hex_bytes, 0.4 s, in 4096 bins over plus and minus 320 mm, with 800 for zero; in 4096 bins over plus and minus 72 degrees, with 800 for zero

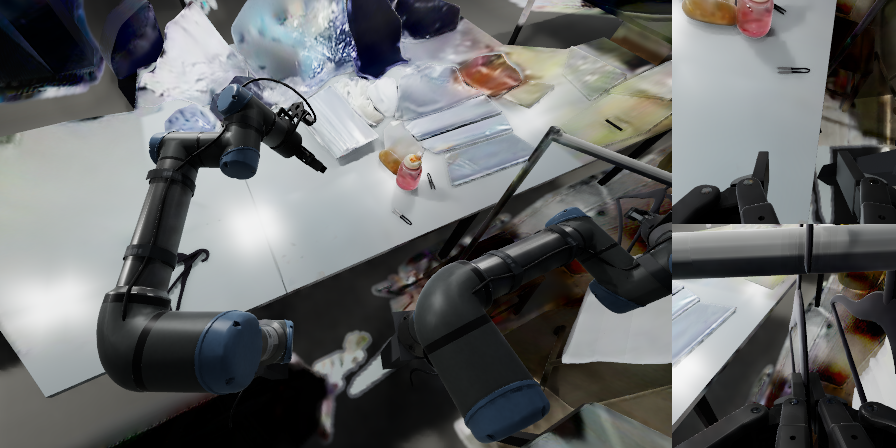R 764 614 389, 54 53 65, 77 -1 -63, 5. L -62 644 598, 54 82 16, 57 -22 -79, 48. Camera 1086, -1 85 52, 100 1 0

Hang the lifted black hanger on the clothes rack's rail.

7F2800817803828805FFF800800800800800800730
